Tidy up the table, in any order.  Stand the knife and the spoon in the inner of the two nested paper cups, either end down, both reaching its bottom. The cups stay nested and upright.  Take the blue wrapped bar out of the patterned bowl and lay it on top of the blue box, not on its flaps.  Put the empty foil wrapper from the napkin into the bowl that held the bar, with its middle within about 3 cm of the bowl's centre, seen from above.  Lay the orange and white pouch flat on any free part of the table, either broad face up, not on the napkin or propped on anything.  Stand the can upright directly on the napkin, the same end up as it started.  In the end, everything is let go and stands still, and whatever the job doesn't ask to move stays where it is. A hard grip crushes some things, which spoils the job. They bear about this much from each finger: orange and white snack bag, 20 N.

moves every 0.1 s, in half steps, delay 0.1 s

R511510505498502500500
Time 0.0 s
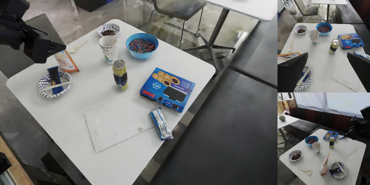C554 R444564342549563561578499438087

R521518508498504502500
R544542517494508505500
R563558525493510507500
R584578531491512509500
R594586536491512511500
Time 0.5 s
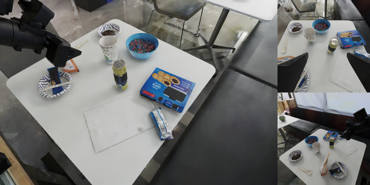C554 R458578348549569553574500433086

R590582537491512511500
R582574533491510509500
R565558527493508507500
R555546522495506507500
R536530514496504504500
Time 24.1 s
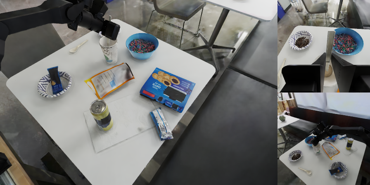C554 R469601409538567564584504446008

R504564504494500505493
R502546504
R504528502498500500493
R502514502498500500515
R502504500500500500515
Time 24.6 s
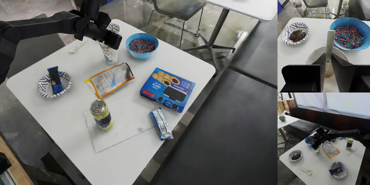C554 R469611410536569562584504446017

R500498500500500500514
hold
hold
hold
hold
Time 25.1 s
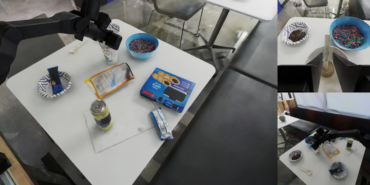C554 R469611410536570562584504446021

R498490496
R495476490
R486456483
R478440480
R457464493498500502500
R441488510496498502500
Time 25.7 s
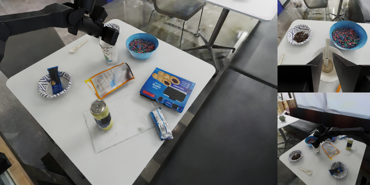C554 R463601408536570562584504447021

R411514530494496503505
R394524542494496505505
R384530547494496505505
R383534549494496503500
R388548546494498501505
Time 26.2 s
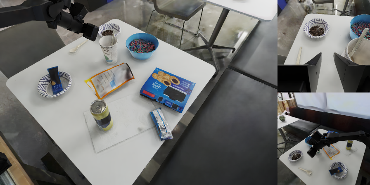C554 R438607417532573560586503450028

R392556546
R408564540496500500500
R423570532
R444562524
R456552519498502500500
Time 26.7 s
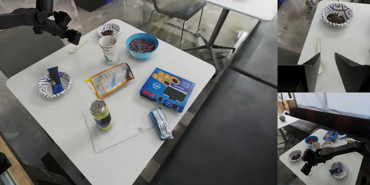C554 R416623426532575558587501450031

R471530513
R483518508
R494506505
hold
hold
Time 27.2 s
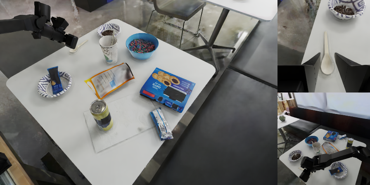C554 R412628428532575557586501450031

hold
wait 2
R505512506
R507528511498496498500
R512542521
R513550527500494500500
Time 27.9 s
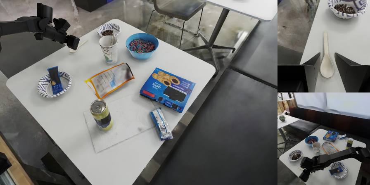C554 R413633430532576557587500451031

R512542521
R507530513
R503512506500500500470
R500502502500500500470
R500500502500500500484
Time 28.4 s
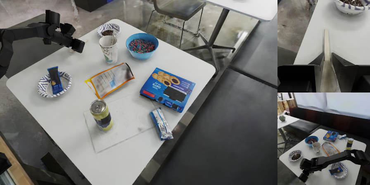C554 R415639433531576558588501452009

R500502500500500500492
R500502500500500500492
R500504498500500500492
hold
hold
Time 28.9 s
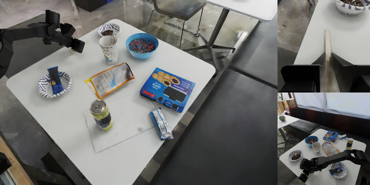C554 R415639433531575558588501452009

hold
hold
R497490494
R493476487
R487450477500502502492
R487426471502506504492
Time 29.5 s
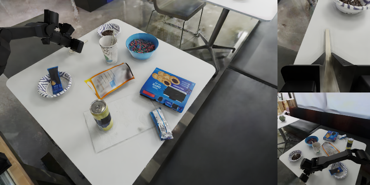C554 R413633429531576557587501451009

R501416474514524521492
R514420480522540536492
R526420483529554549492
R529412485532560553492
R531412487534562557492
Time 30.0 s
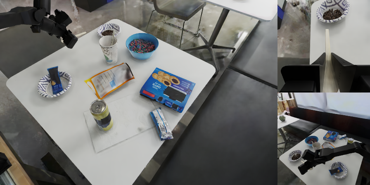C554 R417615425530575559559534427009

R529410487534560557492
R535414484532560559492
R536416482532562559492
R540422482535564561492
R544428479535566561492
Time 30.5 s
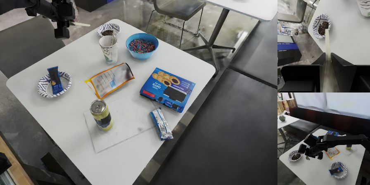C554 R426594422529572563489568427009

R554438476535566561492
R558448474537566562492
R571468470537568562492
R579484469537568560492
R583494467536568558492
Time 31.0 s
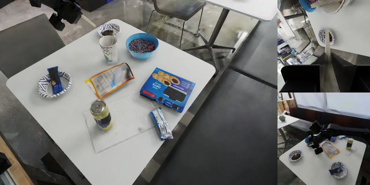C554 R442585416532569565422558477009

R585496467536566556492
R577500470536560552492
R573500470533556549492
R560498475528546539492
R546496481524536532492
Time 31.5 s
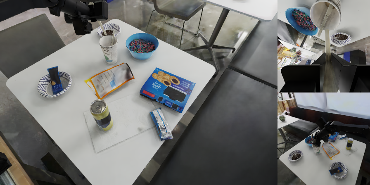C554 R461585408538566564408518536009

R529496489516522520492
R517496494511514513492
R508498497505506506492
hold
R502496500
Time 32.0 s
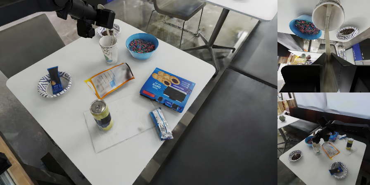C554 R465586406539566565412505547009

R500496500
hold
R500496500
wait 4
R502512502498500502492
R500526504496500502492
R505556508490500505492
R507580509485500508492
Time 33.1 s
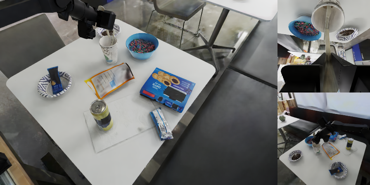C554 R466590407538568563412505547009

R507584511485500510492
R507578511487502509492
R505566512489500507492
R505560510488500505492
R503544506492500505492
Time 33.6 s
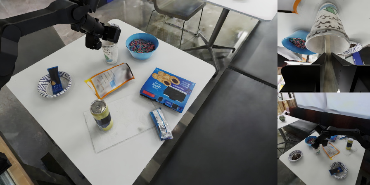C554 R467609409533577555412504547009

R500528504
R500512502498500500514
R500504500498500500514
R502500500500500500513
hold
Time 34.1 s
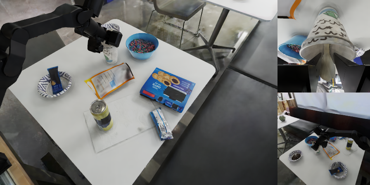C554 R467613409532579553412504547021

hold
hold
hold
R496490496
R493476491
R486454483498500500500
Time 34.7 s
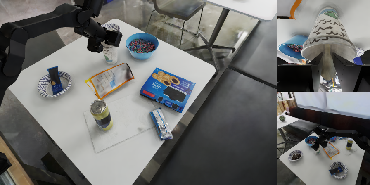C554 R466610408532579553412505547021

R481440476496498500500
R462466464486494502506
R447494459478490504506
R424526448464482506509
R411538437454478507506
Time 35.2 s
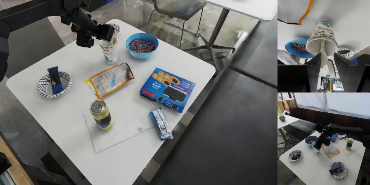C554 R453606398525588540407509537032

R402542434451474507510
R402542434451472507506
R402540430452468507511
R404542430451466507507
R404540432451466507511
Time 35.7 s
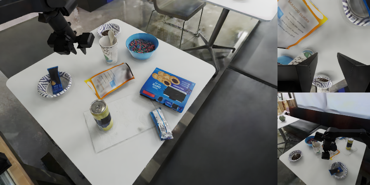C554 R428615380512599504401512505049

R402540432450462505506
R409538437456462505509
R419534442460464504500
R437526455468470503506
R448520463474476501500
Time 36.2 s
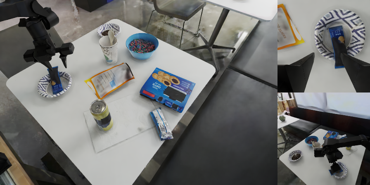C554 R408623366512596474404505472059

R467512473482484500500
R480510484488490501500
R491504495496496500500
hold
hold
